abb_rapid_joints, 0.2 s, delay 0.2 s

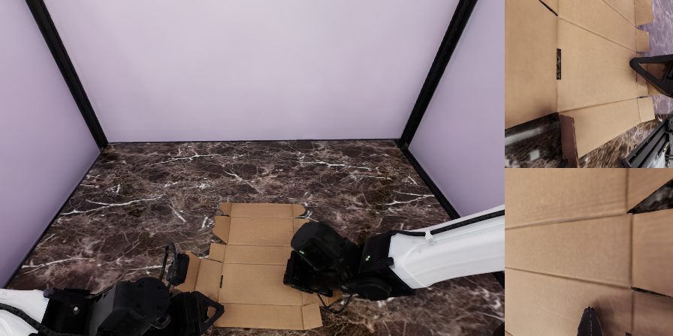R joints 66 97 42 1 9 68, 204 -76 16, 41 44 -80, -6 -86 -50, 0. L joints -76 78 21 16 -12 -78, 111 86 48, 37 -68 -63, -4 -69 72, 34. Camera -87 1 580, 76 0 -65, 0 -100 -1
T_ROB_R: MoveAbsJ [66.0,97.0,41.6,1.2,9.1,68.5], vmax, fine, tool0;
T_ROB_R: g_MoveTo 0.0;
T_ROB_L: MoveAbsJ [-76.1,78.0,21.4,16.4,-11.7,-77.9], vmax, fine, tool0;
T_ROB_L: g_MoveTo 33.8;

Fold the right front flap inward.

T_ROB_R: MoveAbsJ [65.8,97.4,41.8,-0.1,8.9,68.5], vmax, fine, tool0;
T_ROB_L: MoveAbsJ [-76.5,78.1,21.7,16.2,-12.9,-78.0], vmax, fine, tool0;
T_ROB_L: g_MoveTo 34.1;
